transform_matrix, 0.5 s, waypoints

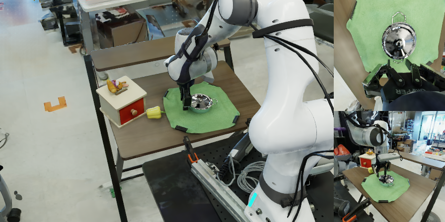R 581 60 30, 0 -1 -100, -98 21 0, 59. Camera -466 493 1044, 69 -23 -68, -32 -95 0
matrix: -0.210 -0.978 0.002 0.581 -0.978 0.210 -0.008 0.060 0.007 -0.003 -1.000 0.030; gripper: 0.059

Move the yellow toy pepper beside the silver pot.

matrix: -0.213 -0.977 0.010 0.578 -0.976 0.213 0.046 0.068 -0.047 0.000 -0.999 0.063
